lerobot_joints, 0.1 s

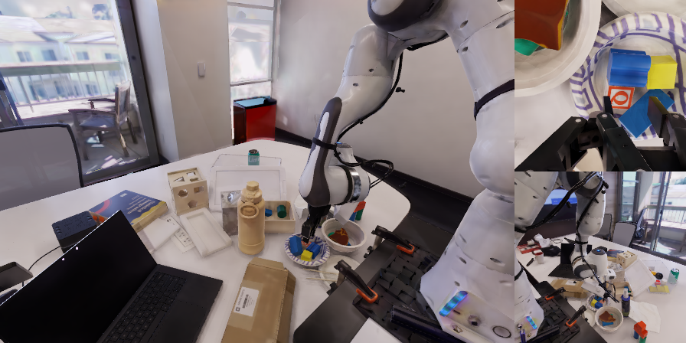R joints -20 41 13 -148 18 194 -41, 397 -39 70, 9 7 -99, -23 97 5, 39. Camera 44 530 667, 65 -60 -48, -67 -74 1
{"j1.pos": -19.9, "j2.pos": 40.7, "j3.pos": 13.3, "j4.pos": -148.5, "j5.pos": 17.7, "j6.pos": 193.6, "j7.pos": -41.3, "grip.pos": 44}

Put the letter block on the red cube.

{"j1.pos": -18.3, "j2.pos": 44.9, "j3.pos": 11.7, "j4.pos": -145.4, "j5.pos": 18.2, "j6.pos": 194.9, "j7.pos": -41.0, "grip.pos": 44}
